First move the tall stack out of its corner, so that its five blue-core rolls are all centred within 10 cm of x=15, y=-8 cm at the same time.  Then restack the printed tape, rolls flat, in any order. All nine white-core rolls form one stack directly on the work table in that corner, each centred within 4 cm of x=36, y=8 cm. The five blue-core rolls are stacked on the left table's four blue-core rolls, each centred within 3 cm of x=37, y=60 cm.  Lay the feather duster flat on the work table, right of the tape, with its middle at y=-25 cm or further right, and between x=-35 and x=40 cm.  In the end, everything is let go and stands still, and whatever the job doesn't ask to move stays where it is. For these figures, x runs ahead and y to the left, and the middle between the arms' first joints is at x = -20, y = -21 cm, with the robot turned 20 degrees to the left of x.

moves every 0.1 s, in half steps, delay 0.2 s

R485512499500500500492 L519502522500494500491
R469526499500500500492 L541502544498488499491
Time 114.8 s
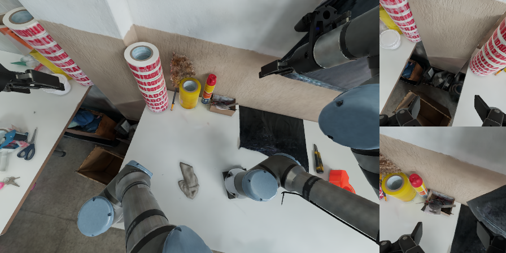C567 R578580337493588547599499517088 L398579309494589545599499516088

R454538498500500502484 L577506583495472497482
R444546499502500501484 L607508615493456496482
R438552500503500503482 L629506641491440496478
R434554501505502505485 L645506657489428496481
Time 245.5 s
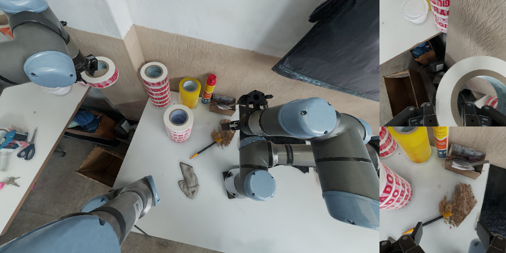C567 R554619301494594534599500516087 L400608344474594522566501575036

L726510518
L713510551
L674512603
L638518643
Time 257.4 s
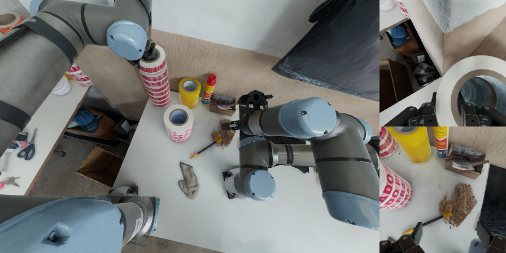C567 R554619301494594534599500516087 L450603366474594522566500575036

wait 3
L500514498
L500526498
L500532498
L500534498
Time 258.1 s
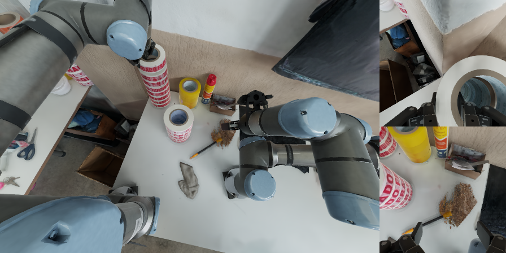C567 R554619301494594534599500516087 L450603367474594523566500575036

L500528498
L500524498
L500516498498500500519
L500512498498500500519
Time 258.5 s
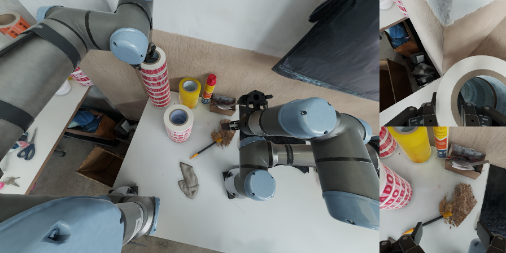C567 R554619301494594534599500516087 L450606366474594523566500575036

L500510498498500500519
L500510498498500500519
L500482498498500500518
L500450498
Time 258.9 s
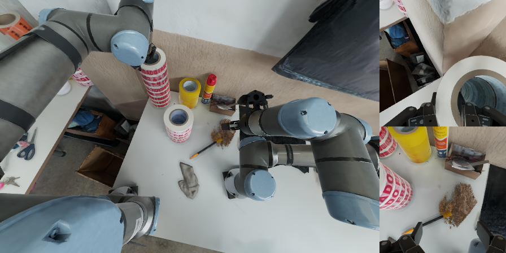C567 R554619301494594534599500516087 L450607366474594523566500575044

L494428485
L489414472
L458424436
L426442404
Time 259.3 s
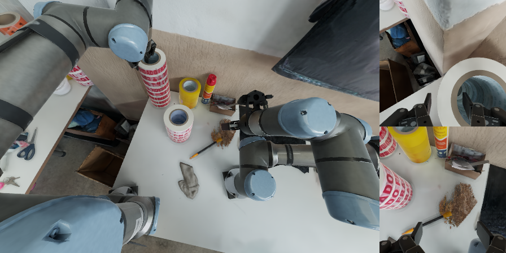C567 R554619301494594534599500516087 L449603366474594522566500575055

L390470396
L362496399
L330514431
L309526462
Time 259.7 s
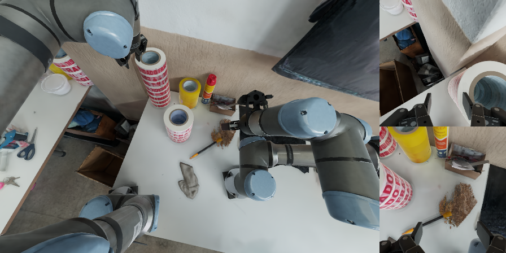C567 R554619301494594534599500516087 L442596357474594522566500575055

L291534493
L281536514
L276538527
L274540534
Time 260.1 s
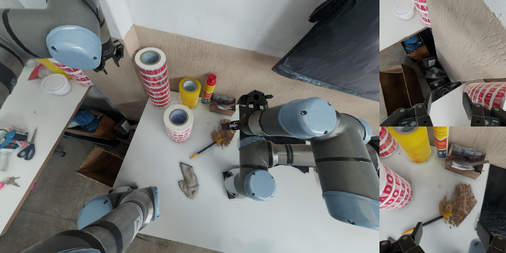C567 R554619301494594534599500516087 L420598351474594522566500575055

L273542538
L271542541
L270538543
L270540543
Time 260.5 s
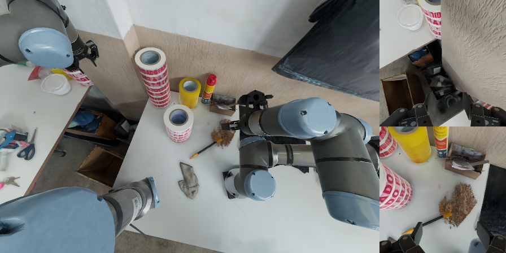C567 R554619301494594534599500516087 L393603355474594522566500575055

L270540543
L270540543
L272540551
L275540556
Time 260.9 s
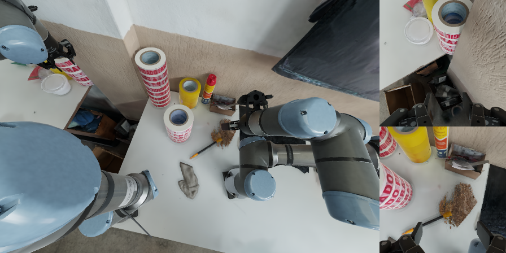C567 R554619301494594534599500516087 L366607361474594522566500575055

L287542582
L300542604
L336544632
L369544653
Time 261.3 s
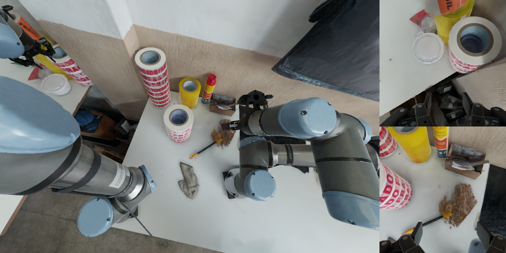C567 R554619301494594534599500516087 L339612368474594522566500575055

L413542645
L444538632
L471528595
L485520561
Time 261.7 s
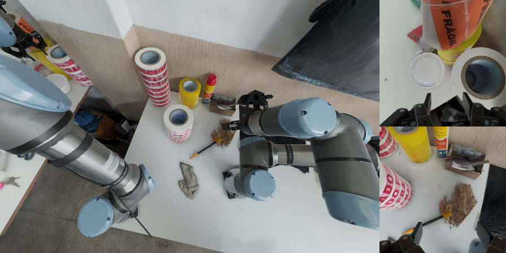C567 R554619301494594534599500516087 L322616385474594522566500575055

L493512532
L497506515
L499504506
L500502502
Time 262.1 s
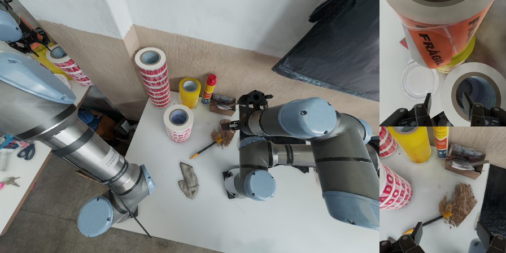C567 R554619301494594534599500516087 L319619394474594522566500575055

hold
hold
hold
hold
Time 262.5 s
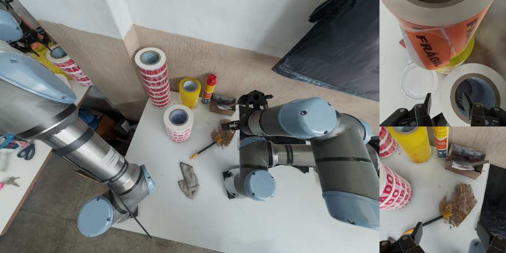C567 R554619301494594534599500516087 L319619394474594522566500575055

L499516506500510498500
L499532513500520498500
L499550513500520498500
L496562509500516500500
L497570505500508500500
L499574502
L498560500
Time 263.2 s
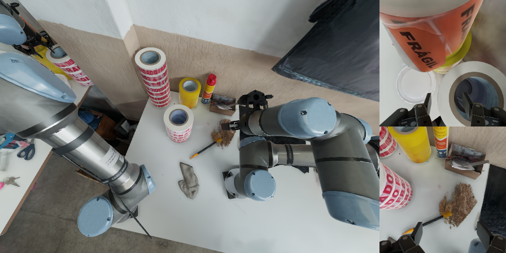C567 R554619301494594534599500516087 L319624396476594524571500571055

L498544500
L500524498500500500460
L500508498500500500460
L500500498500500500460
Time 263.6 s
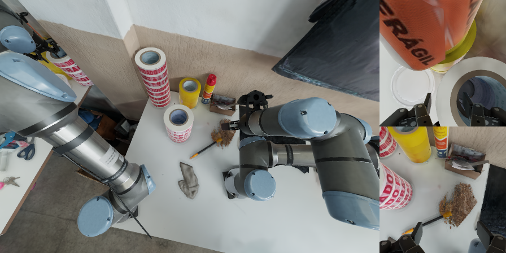C567 R554619301494594534599500516087 L319631396476594524572500570055

L498496500
L495478489500500500460
L493464479500500500465
L489452461502500500465
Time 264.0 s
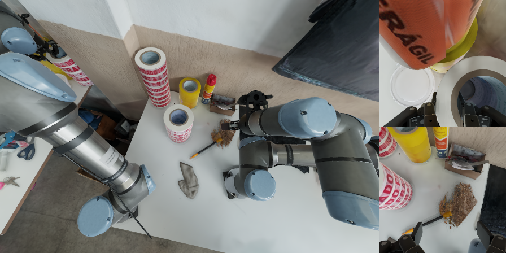C567 R554619301494594534599500516087 L319632396476594524572500570035

L483444446502500501466
L481442435
L477442425
L474426414
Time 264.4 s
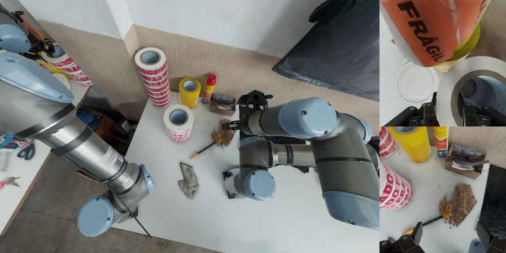C567 R554619301494594534599500516087 L318628392477594524572500570035

L472410404
L484388387
L499370373500498500490
L542370369
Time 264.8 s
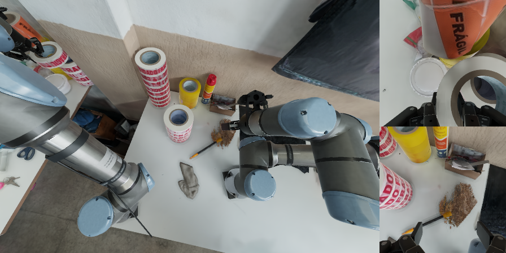C567 R554619301494594534599500516087 L315620382476594524572500570035

L580374367
L629396384500496500490
L665414398
L695436418
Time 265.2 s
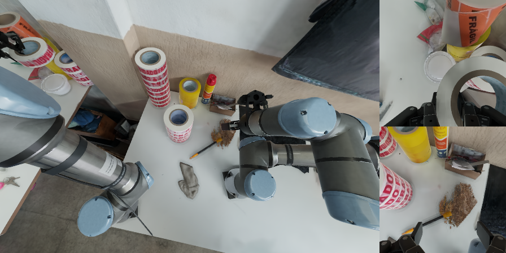C567 R554619301494594534599500516087 L319606367476594523571500570035

L714454432502496500490
L723466442
L728474447502496500490
L730480449
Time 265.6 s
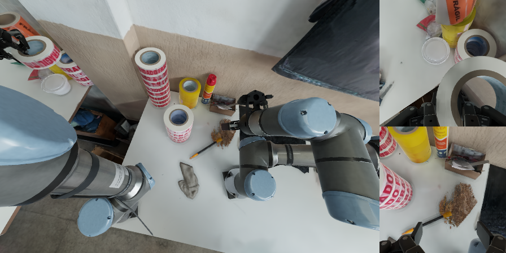C567 R554619301494594534599500516087 L340597357476594523570500571035

L731484451500496502490
L730486449
L730486449500496502490
L730486449
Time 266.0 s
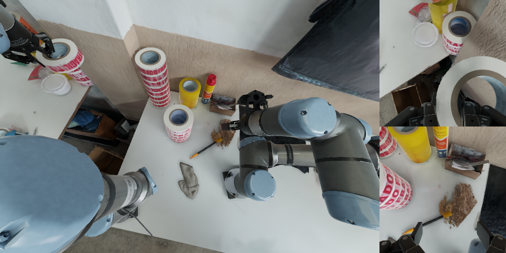C567 R554619301494594534599500516087 L368595351476594523569500572035

L730486449500494500490
L731486451
L731486451
L731488467
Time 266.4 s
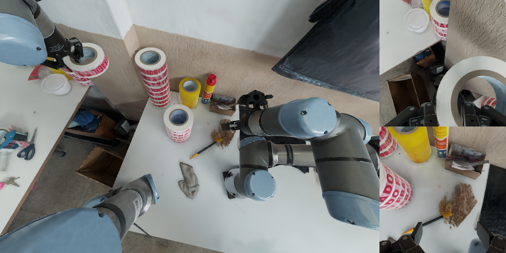C567 R554619301494594534599500516087 L396593346475594523568500574035

L730488484502496500490
L716490522
L700490556
L662496604
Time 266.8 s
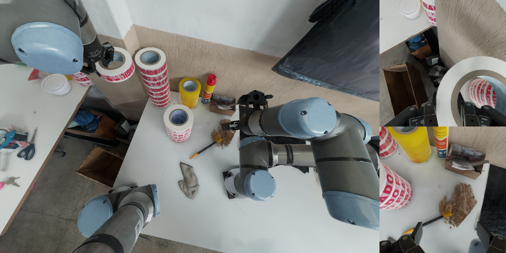C567 R554619301494594534599500516087 L424592342475594522566500575035

L627498641
L586504642
L555510633
L532510595
